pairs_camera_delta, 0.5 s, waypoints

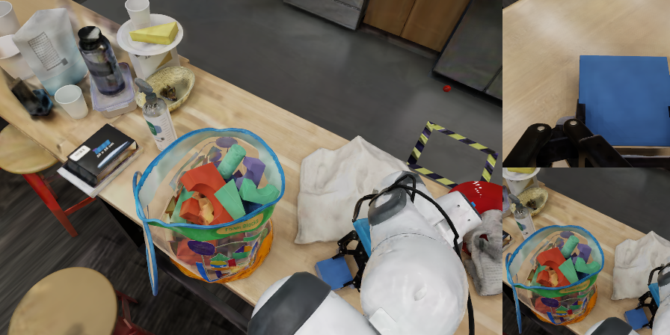R 218 264 855, -62 56 55, -27 -81 52, 66. Camera 882, 0 -55 -83

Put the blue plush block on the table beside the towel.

position x=+1 y=+1 z=-2 rotation rx=-0.7 ry=+0.6 rz=+0.1 grip=-33
